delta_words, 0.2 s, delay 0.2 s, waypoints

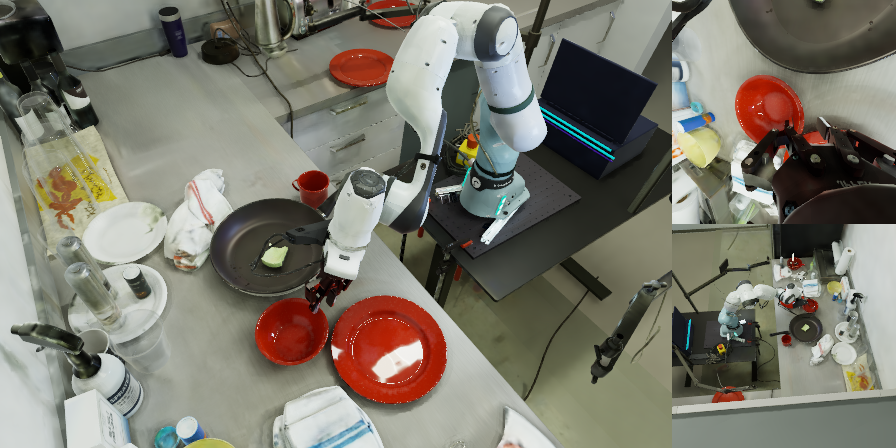R -33 915 546, -27 94 -21, 74 34 58, 42. Camera 985, 0 76 65, 100 0 0

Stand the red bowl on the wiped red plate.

R left 8 down 24 near 8 tipaway 0 close 40
